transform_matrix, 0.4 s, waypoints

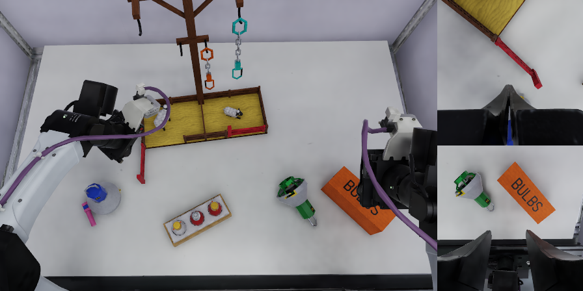R 235 -322 249, 49 1 -87, 1 -100 0, 47. L 369 202 114, 29 -27 -92, -67 -74 1, 0. Camera 68 -35 899, 37 2 -93, 0 -100 -2
right matrix: 0.870 0.006 0.492 0.235 0.003 -1.000 0.006 -0.322 0.492 -0.004 -0.870 0.249; gripper: 0.047
left matrix: 0.683 -0.669 0.295 0.369 -0.611 -0.744 -0.272 0.202 0.401 0.005 -0.916 0.114; gripper: 0.000

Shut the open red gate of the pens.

right matrix: 0.870 0.007 0.493 0.235 0.004 -1.000 0.005 -0.322 0.493 -0.003 -0.870 0.249; gripper: 0.048
left matrix: 0.618 -0.734 0.281 0.355 -0.662 -0.679 -0.317 0.209 0.424 0.010 -0.906 0.099
